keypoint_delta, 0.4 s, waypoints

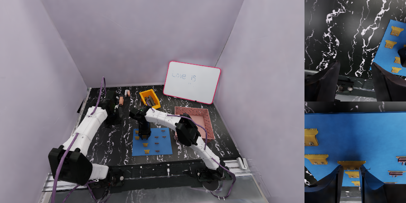R -41 804 358, -1 100 -1, 100 1 4, 25. L -210 662 373, -10 95 30, 96 2 27, 50. Camera 826, 1 76 64, 100 -1 0

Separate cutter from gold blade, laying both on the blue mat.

R503507498491501496518499497 L500500500505500503496500500
